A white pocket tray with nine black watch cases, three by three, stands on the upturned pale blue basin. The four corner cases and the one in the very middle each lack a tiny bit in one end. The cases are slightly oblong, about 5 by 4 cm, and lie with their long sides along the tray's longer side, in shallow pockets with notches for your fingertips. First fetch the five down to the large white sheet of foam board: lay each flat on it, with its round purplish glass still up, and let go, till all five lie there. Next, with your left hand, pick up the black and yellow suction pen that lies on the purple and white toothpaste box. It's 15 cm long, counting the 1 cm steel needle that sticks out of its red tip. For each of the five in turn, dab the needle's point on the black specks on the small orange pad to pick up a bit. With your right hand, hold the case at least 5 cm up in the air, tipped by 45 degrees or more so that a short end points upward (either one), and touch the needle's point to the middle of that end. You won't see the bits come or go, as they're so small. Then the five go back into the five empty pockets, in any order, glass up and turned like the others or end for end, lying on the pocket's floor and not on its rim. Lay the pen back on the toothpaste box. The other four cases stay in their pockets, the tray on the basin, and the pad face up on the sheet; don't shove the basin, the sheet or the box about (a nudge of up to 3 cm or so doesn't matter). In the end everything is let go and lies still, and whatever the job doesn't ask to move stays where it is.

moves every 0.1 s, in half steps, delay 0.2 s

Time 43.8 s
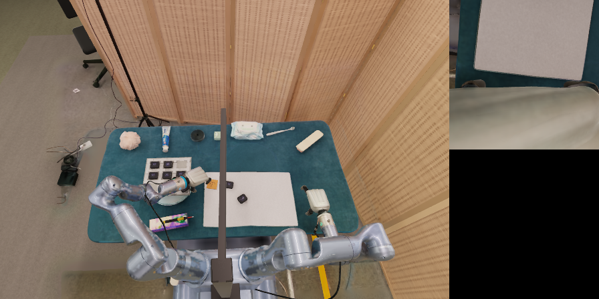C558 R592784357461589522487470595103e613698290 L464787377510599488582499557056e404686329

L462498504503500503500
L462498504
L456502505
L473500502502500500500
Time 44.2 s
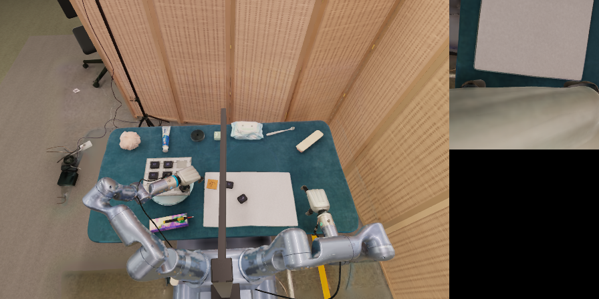C558 R592784357461589522487470595103e613698290 L455787378510599489582499558056e401684327

L479502502
L481506502
L481508502
L485508501500498500500
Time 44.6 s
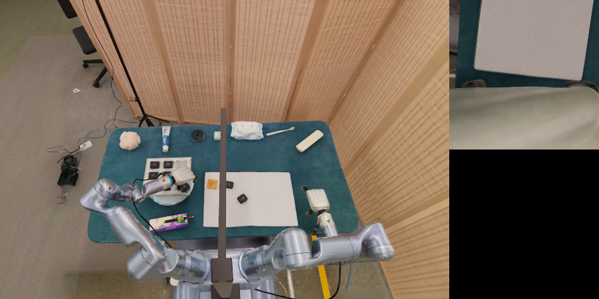C558 R592784357461589522487470595103e613698290 L450787379509599490581498558056e400685326

L487506501
L488506499
L487506501
L490506500
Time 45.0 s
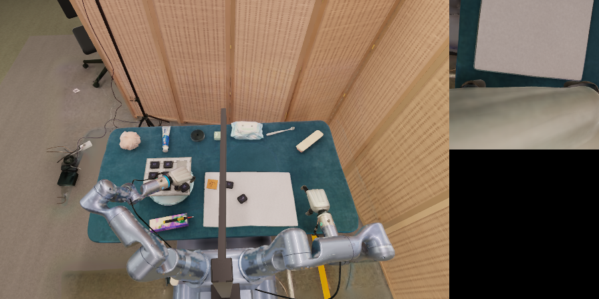C558 R592784357461589522487470595103e613698290 L447789379510599490581498559056e400686326

L496502499
hold
hold
hold
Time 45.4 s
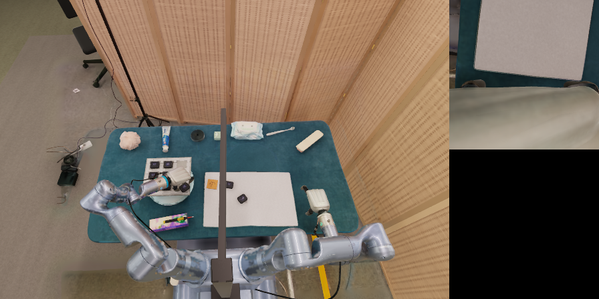C558 R592784357461589522487470595103e613698290 L446789379509599490581498559056e400687326

L500506498
L500512498
L500514500
L500514502
L498514500
L498514500
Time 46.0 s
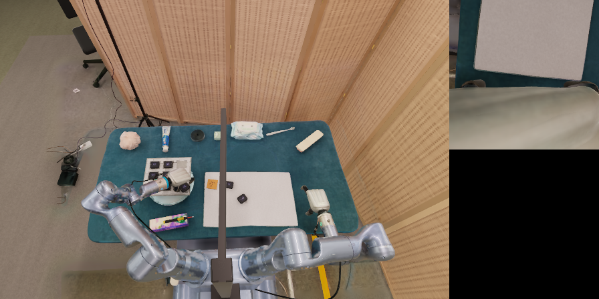C558 R592784357461589522487470595103e613698290 L446792379510599490581498559056e400689326

L500510500
L500506500
L500502500500500500491
L498502502500500500491
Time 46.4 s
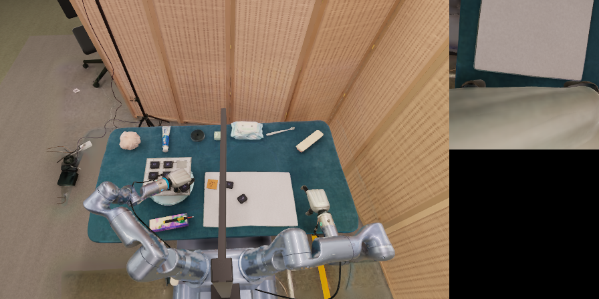C558 R592784357461589522487470595103e613698290 L446794379510599490581498559056e400691326

L500502502500500500477
L500500500500500500479
L500500500500500500488
L500500500500500500488
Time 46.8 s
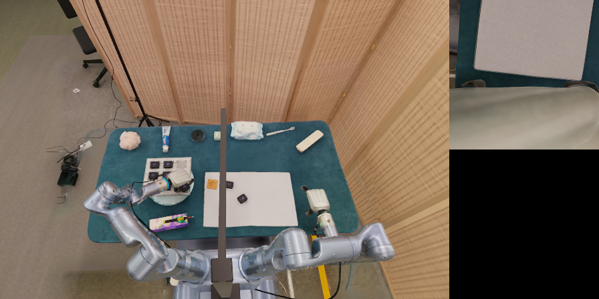C558 R592784357461589522487470595103e613698290 L446794379510599490581498559048e400691326

L500500500500500500488
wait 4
L500492500
L500486500
L508482500
L516480499
L529482500
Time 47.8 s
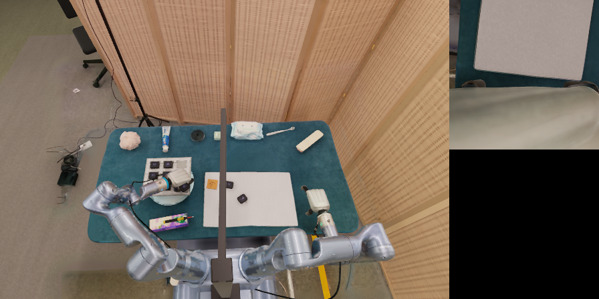C558 R592784357461589522487470595103e613698290 L446792378510599489581499559048e400689326

L537486500500502500490
L548492496
L556496496500504500490
L565502493
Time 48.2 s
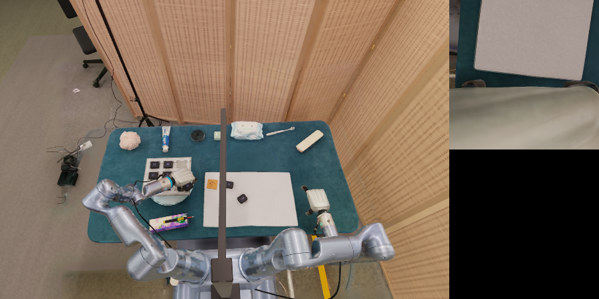C558 R592784357461589522487470595103e613698290 L453790378509599490581499558048e402687327

L569508492
L571514493498502498490
L569518492
L567522492
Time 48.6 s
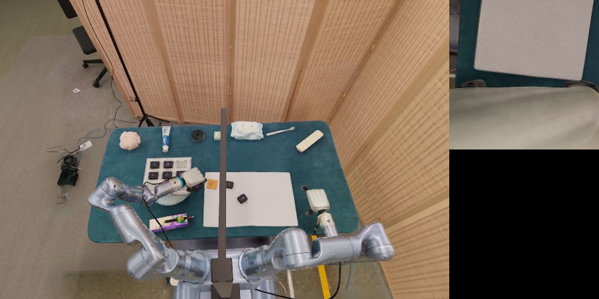C558 R592784357461589522487470595103e613698290 L465791377508599490582499557048e405690330

L565526491497502497490
L565530491
L562532497500504500490
L562530495
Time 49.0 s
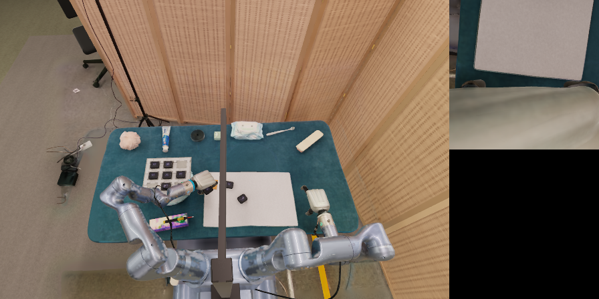C558 R592784357461589522487470595103e613698290 L478797376508599489583499555048e411696334

L562528495e534542511
L562530495500502498490e537544510
L560532494
L535518497
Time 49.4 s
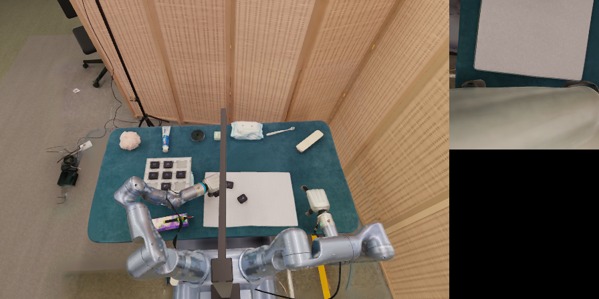C558 R592784357461589522487470595103e613698290 L490803375509599489584499554048e418704337

L529520498
L528526502500502498490
L531528496
L518516500
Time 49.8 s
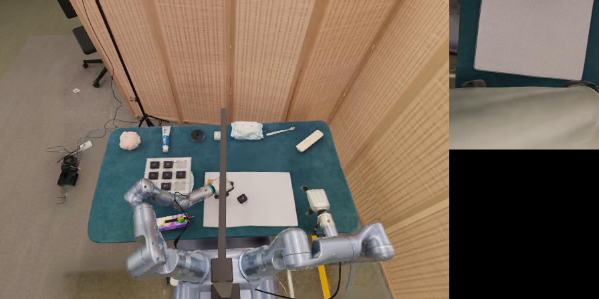C558 R592784357461589522487470595103e613698290 L497809374509599489585498553048e424710338

L512514501
L510516502
L508518500
L507516497
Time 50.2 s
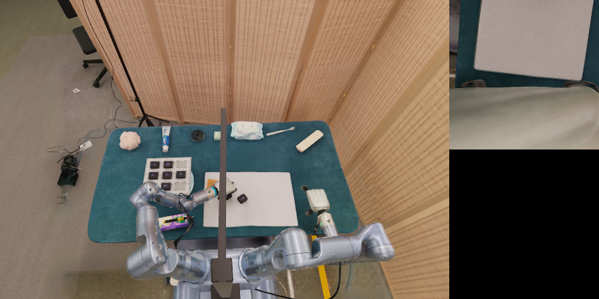C558 R592784357461589522487470595103e613698290 L500812374509599489585498553048e427714338

L504514499
L502514500
L500514500
L500512498
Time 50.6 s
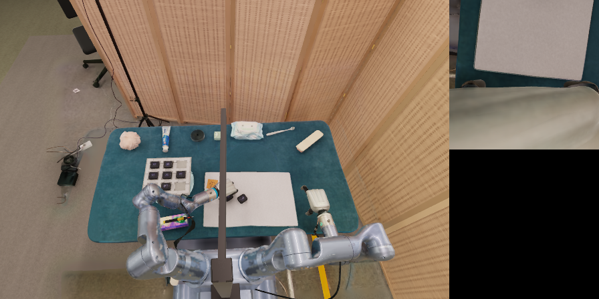C558 R592784357461589522487470595103e613698290 L501815374510599489585498553048e428717337

L500508498
hold
hold
hold
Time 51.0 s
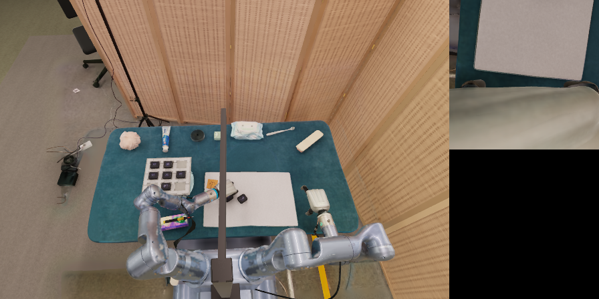C558 R592784357461589522487470595103e613698290 L501817374509599489585498553048e429719336

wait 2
L500502500
L500502500500500500521
L500502500500500500521
L500500500500500500510
L498502500500500502505
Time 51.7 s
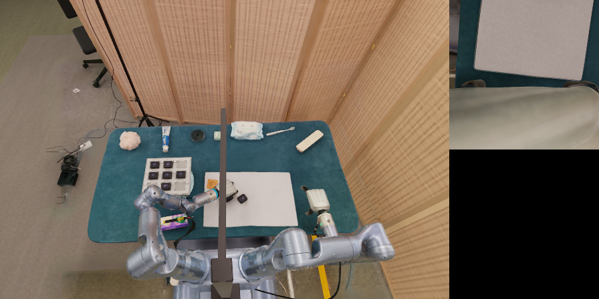C558 R592784357461589522487470595103e613698290 L501817374510599489585498553055e429719336

hold
hold
hold
L498486500
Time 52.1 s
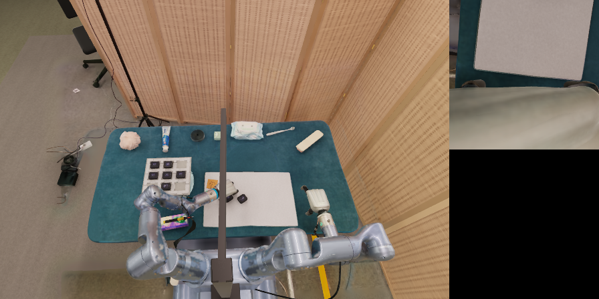C558 R592784357461589522487470595103e613698290 L501817374509599489585498553056e428718337

L496472499
L490454510500496498500
L480446516503490497500
L464444523502486498500
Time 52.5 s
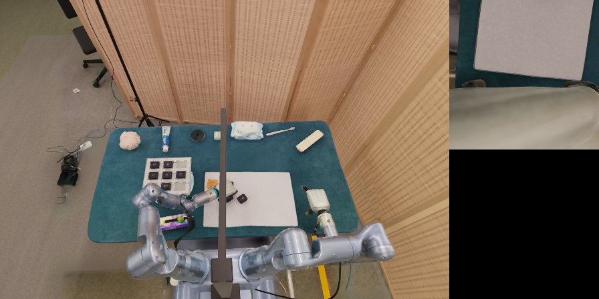C558 R592784357461589522487470595103e613698290 L499813373508599488585500553056e426714337

L457448521500482498500
L449452526502482498500
L448456526500482498500
L445458527502480500485
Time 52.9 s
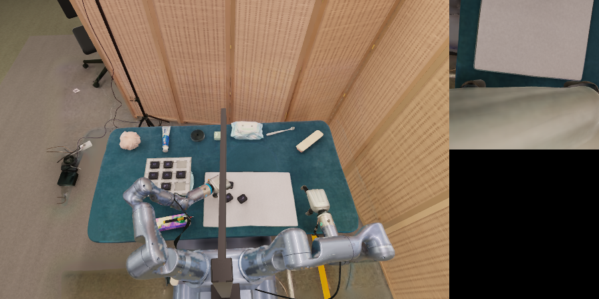C558 R592784357461589522487470595103e613698290 L491803377510599490579499562056e421705338

L445456527502480500485
L446456523500480498495
L445456527502480498500
L445460527502480498500
